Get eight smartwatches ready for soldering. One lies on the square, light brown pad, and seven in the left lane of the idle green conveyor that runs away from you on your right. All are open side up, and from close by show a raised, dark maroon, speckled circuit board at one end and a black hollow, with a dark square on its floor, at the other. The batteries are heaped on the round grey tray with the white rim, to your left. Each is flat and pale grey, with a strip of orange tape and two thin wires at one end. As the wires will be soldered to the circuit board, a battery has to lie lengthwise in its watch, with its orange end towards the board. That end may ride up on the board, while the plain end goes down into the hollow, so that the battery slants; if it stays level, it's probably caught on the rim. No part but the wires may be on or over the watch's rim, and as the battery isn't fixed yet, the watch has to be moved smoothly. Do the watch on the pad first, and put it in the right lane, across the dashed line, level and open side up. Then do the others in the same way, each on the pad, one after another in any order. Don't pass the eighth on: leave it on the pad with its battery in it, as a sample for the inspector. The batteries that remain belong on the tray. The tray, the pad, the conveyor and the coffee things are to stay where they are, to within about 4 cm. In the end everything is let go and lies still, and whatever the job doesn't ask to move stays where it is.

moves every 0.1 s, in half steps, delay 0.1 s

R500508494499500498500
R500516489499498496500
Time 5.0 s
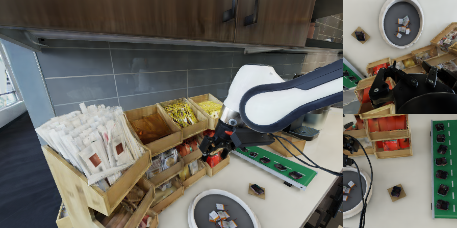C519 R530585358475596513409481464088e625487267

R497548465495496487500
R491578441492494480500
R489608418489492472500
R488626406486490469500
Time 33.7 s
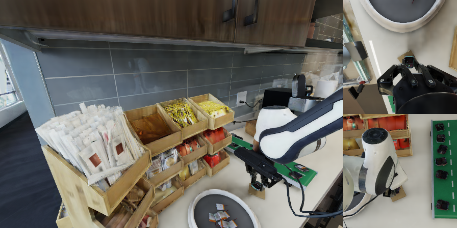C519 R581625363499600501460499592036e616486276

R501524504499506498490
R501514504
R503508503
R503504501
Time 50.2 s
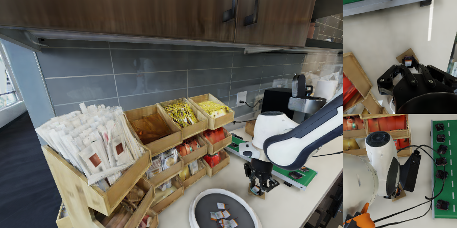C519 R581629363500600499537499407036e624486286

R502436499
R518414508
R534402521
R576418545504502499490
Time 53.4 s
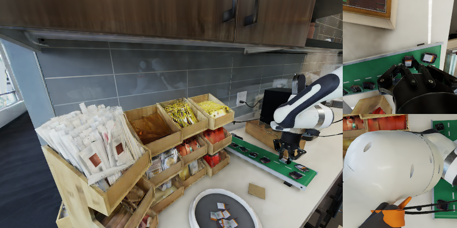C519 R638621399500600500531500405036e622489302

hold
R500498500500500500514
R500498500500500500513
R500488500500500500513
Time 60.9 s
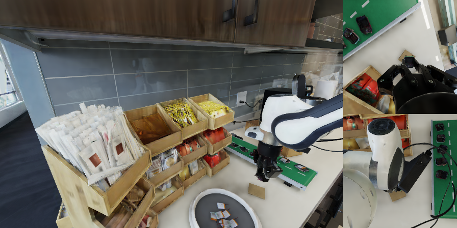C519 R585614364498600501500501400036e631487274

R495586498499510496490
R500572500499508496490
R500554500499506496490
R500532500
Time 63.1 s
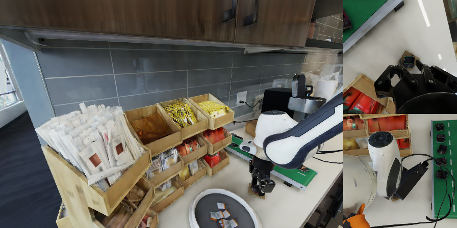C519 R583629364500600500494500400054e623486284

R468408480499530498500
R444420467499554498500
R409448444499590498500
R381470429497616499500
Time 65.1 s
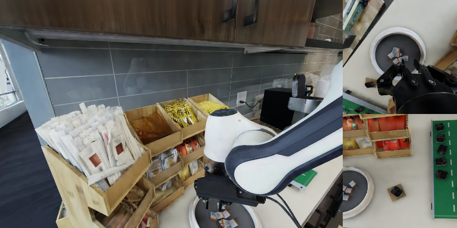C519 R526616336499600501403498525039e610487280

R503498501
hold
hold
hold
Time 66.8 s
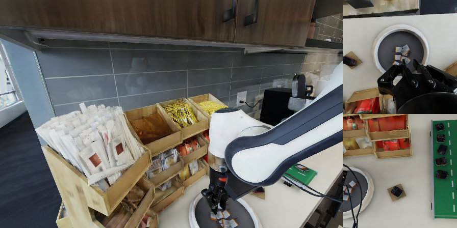C519 R531617334498600493412495453034e612486280

R538492476499412513500
R542498475498398516500
R546502471499382520500
R542522475500404517500
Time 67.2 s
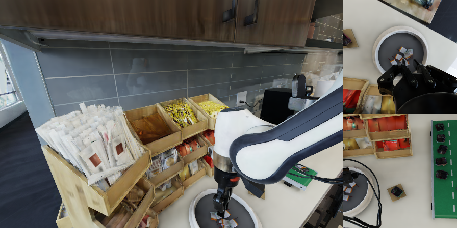C519 R534617332496599489443489419034e615486279

R532540478501430514500
R521542483502460510500
R511540489503480507500
R503530497504492505500
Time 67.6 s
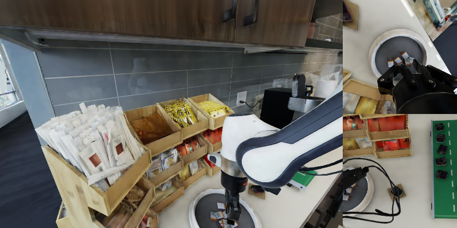C519 R539621329495599485476485404034e617486279

R500520500504496505500
R498512501504498505500
R499506503504500505500
R498510501506502504500
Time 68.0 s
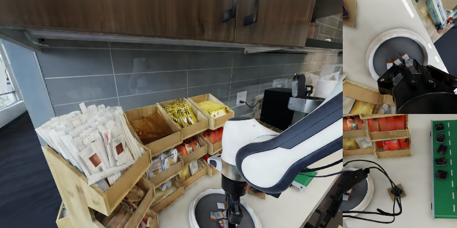C519 R539623329496599485479484404034e615486281

R498514501506502504500
R501518497
R501520497
R502516499
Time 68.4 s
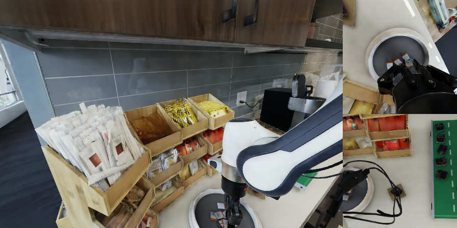C519 R538625329495599486479485403034e615486281

R500510500
R500506500
R500504500
hold
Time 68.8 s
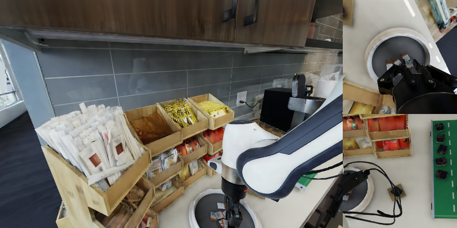C519 R539626329495599486479485403034e614486282

hold
R502504499501502502466
R501504497501502502466
R502502499501502502468
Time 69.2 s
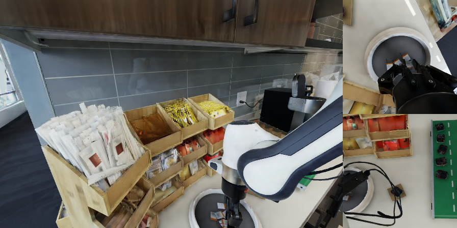C519 R538626329494599487479486403026e614486282

R501502497500500500478
R501494497500500500479
R503486497500500500479
R504462499502500499490
R504438500504500499490
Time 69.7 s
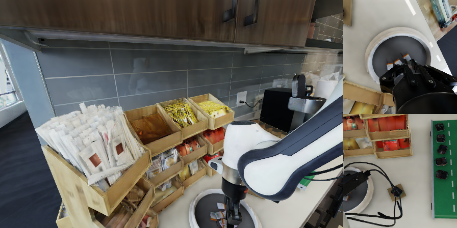C519 R538626329493599487478486403021e615486281

R506430500512500493490
R509430501523500487490
R509446501522498485490
R511464500520500486490
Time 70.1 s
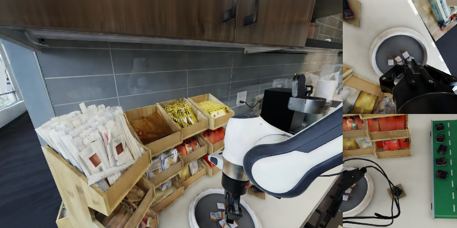C519 R537619329494600493478492403021e619486277

R517480504513500488490
R521488509509500490490
R522492513505500491490
R520490513505500491490
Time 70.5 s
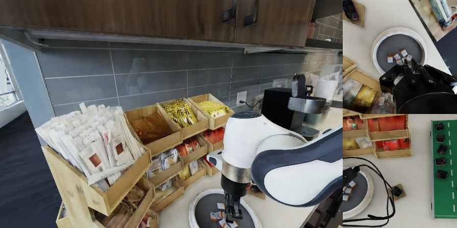C519 R537617328497600498479497402021e621486274

R518490512503500492490
R514490507504500494490
R506490504
R501492502
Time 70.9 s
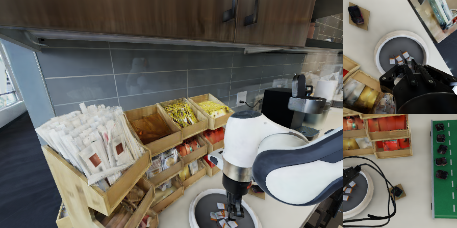C519 R539616329499600500478500402021e621486273

R498496501
hold
hold
hold
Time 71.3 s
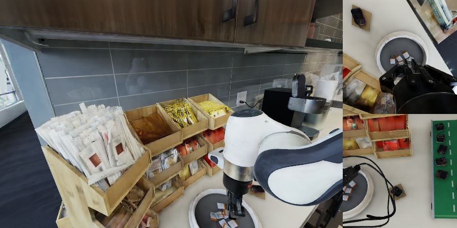C519 R539615329500600501478501402021e622486272

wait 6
R506502504
R513504510
R549502536500496500490
R582502560500492500490
R620502585500488500490
R646500597501484502490
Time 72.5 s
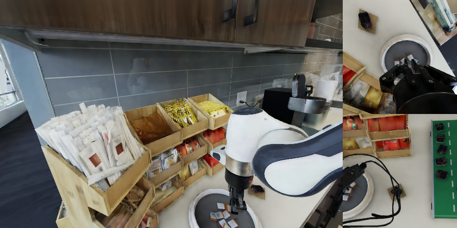C519 R545616336501600501479501402021e623486273

R657498597501482502490
R660496593503482503490
R650500584503482503490
R639504578503482503490
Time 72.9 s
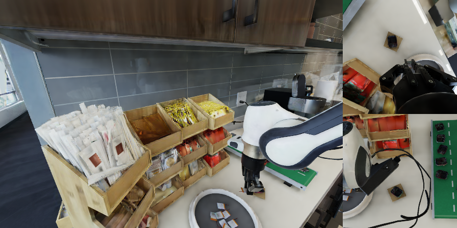C519 R568616353502600501485501401021e626486273

R602520556502484506490
R571536536502486506490
R533550517504490505490
R510560504503492503490
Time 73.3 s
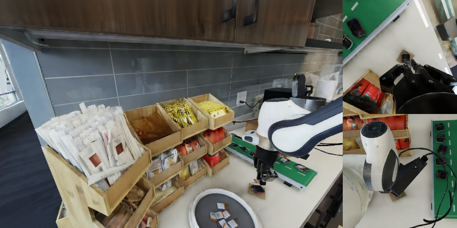C519 R585618363502600501490501400021e628486274

R500552500503494503490
R497542499503494503490
R496526501504494505490
R496516501504494505490
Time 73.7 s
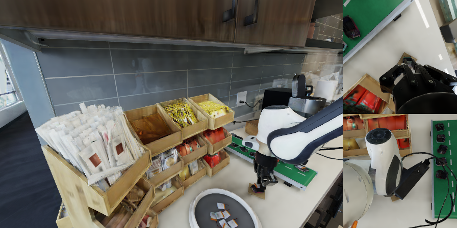C519 R586624363502600500491501400021e625486279

R496510500504496505490
R496506500504496505490
R496506500504496505490
R496506500504496505490
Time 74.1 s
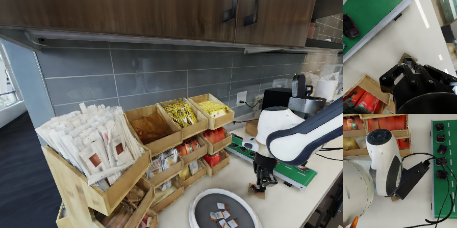C519 R586625364502600501492501400021e624486280

R497506497504496505490
R498506494
R496502495
R496500495
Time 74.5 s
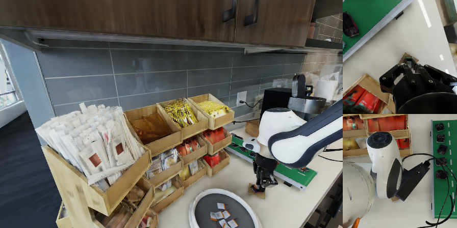C519 R586626364501600503493503400021e625486280

R497498499
R497496499
hold
hold
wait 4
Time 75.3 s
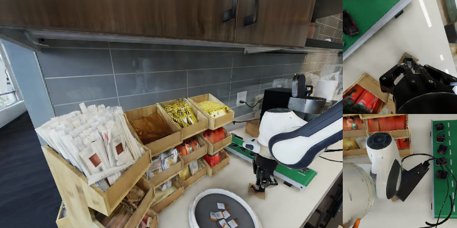C519 R585626364500600503494503400021e625486280

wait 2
R504502499
R504504500
R505504502
R503504503
R503502503
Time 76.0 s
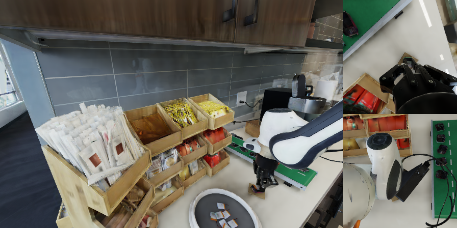C519 R585626364500600503494503400021e625486280

R501502502
hold
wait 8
R501502502499502498527
R501504502499502498527
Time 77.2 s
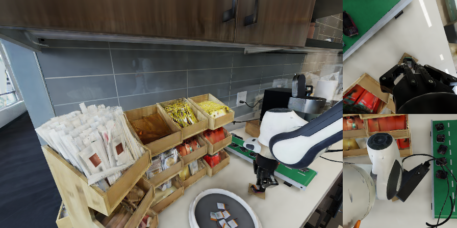C519 R586626364500600503494503400021e625486280

R501502502499502498527
R501502504500502500518
R495506504498500501509
R491512506
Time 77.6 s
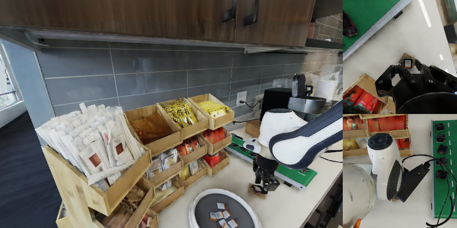C519 R586626363500600502493502400048e625486281

R486516508496498500500
R482520509
R482514509
R484510509
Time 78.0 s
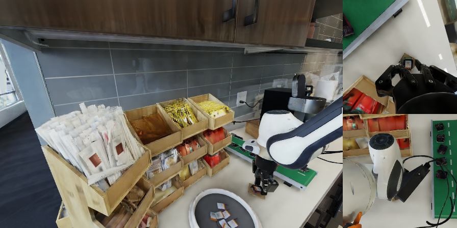C519 R585628363500600500493501400048e623486283

R488504507
R489500504
R489498504
R488498503
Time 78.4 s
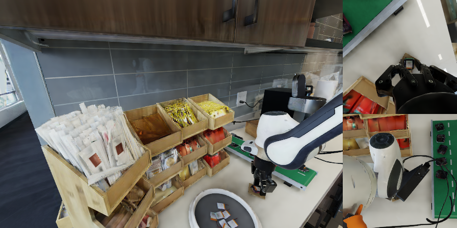C519 R585629364501600500493500400048e622486285

R491498504
R494500502
hold
hold
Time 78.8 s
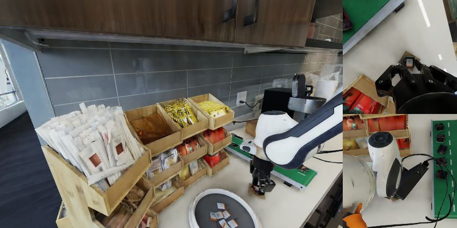C519 R583629364500600500494500400048e622486285

hold
hold
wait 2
R502500499500500500460
R502500499500500500460
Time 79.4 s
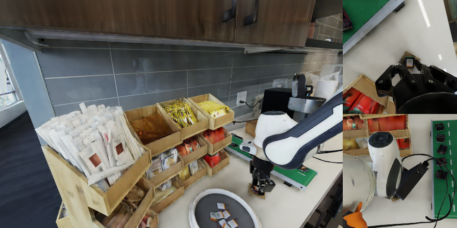C519 R583629364500600500494500400046e622486285

R500500500500500500460
R500500500500500500464
R500494500500500500464
R500488500500500500464
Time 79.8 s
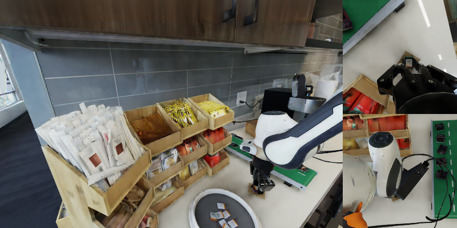C519 R583629364500600500494500400036e622486285

R500462500
R502438499
R516414507498498501490
R530398516498496501490
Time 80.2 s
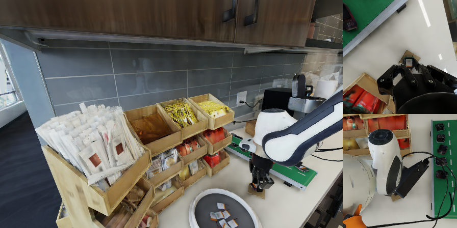C519 R583626366500600500494500400036e623486284

R563412546499490498490
R593432571499486498490
R623460597500480496490
R640480612498478494490
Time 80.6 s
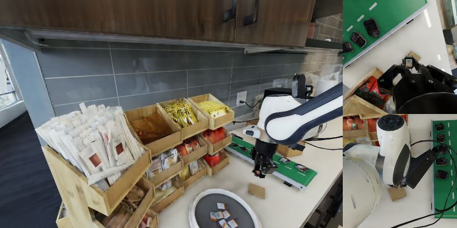C519 R589614374497600501499501400036e628486279

R645494621497476493490
R643502626496476491490
R635506629494476491490
R627508628493476492490
